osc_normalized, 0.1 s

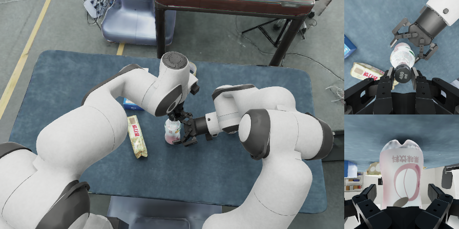R 426 -17 74, -20 93 -30, -98 -20 1, 85. L 426 -15 249, -1 0 -100, -63 -78 0, 28. Camera -22 -35 1162, 44 2 -90, 8 -100 1

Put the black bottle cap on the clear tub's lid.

[-0.001, 0.001, 0.003, 0.000, 0.000, 0.000, -1.00, 0.000, 0.000, 0.000, 0.000, 0.000, 0.000, 0.99]
